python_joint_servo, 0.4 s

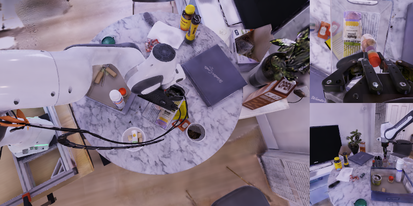R joints -24 29 17 -107 -19 133 -35, 622 -113 179, -4 -10 -99, -61 79 -5, 25. Camera 500 -288 942, 10 20 -98, 90 -44 0
arm.servo_j([-0.423, 0.503, 0.298, -1.860, -0.324, 2.319, -0.605])
arm.gripper.move(0.025)

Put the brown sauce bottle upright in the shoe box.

arm.servo_j([-0.538, 0.433, 0.364, -1.926, -0.194, 2.356, -0.766])
arm.gripper.move(0.000)
